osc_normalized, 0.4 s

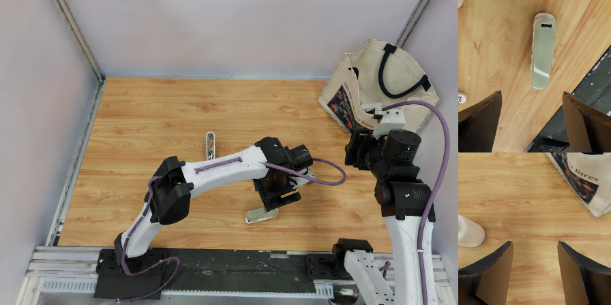R 248 -310 285, 88 1 -47, 0 -100 -2, 50. L 169 -81 118, 4 -14 -99, -93 -35 1, 65. Camera -174 10 970, 50 2 -86, 2 -100 -1

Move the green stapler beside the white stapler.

[-0.002, -0.086, -0.002, -0.013, 0.048, -0.095, -0.09, -0.024, -0.006, -0.077, 0.022, 0.004, -0.025, -0.41]
